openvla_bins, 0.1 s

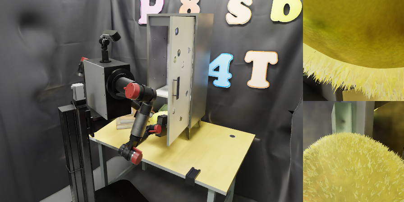R 141 163 1641, 57 -6 82, -12 98 15, 69. L 8 130 1723, 60 46 65, -41 88 -24, 70. Camera 902, 0 -94 -34

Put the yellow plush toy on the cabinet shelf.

128 128 128 128 128 128 255 128 128 128 128 128 128 252
